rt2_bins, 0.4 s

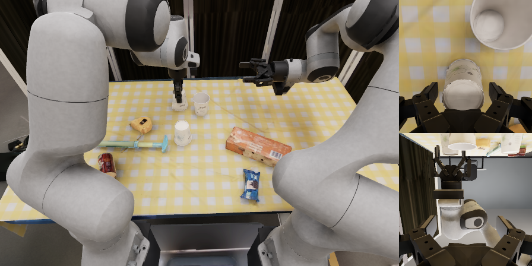R 557 -129 213, -6 100 0, -100 -6 1, 85. L 595 122 66, 0 1 -100, -100 -6 0, 74. Camera -196 -2 739, 65 3 -76, 4 -100 -1

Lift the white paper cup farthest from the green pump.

0 128 128 128 128 128 128 0 128 128 128 128 128 128 87
